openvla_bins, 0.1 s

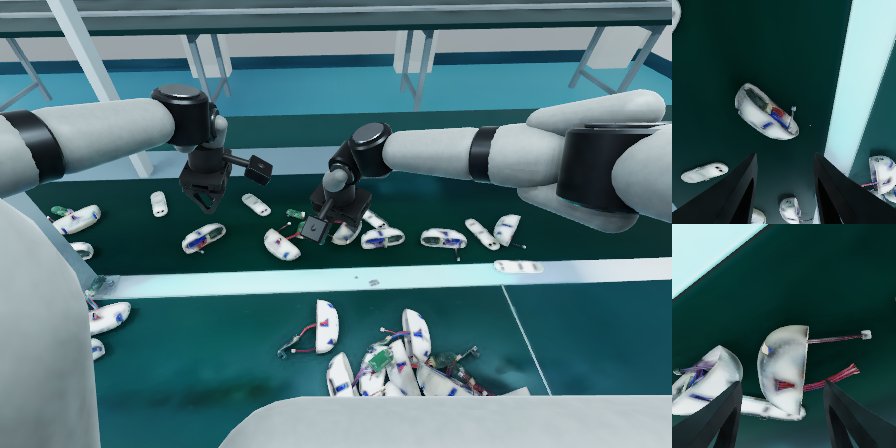R 17 -1 700, 10 58 81, -86 -36 36, 52. L -237 -41 629, -18 69 70, 2 72 -69, 35. Base. Camera 555, 0 -70 -71

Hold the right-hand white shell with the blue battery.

128 129 131 128 128 128 147 124 122 135 128 126 128 101 128 128 128
